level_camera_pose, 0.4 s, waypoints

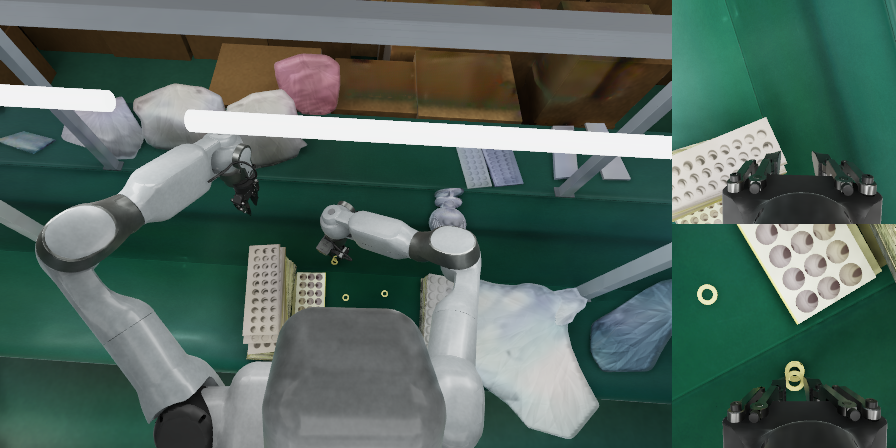R 7 1253 465, 1 100 0, -86 0 51, 22. L -242 971 517, 0 100 0, 36 0 93, 37. Camera 1280, 1 90 43, 100 -1 0
R502813366501600500414500551022 L440743379500600500536500593037

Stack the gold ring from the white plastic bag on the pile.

R501815365500600500414500551015
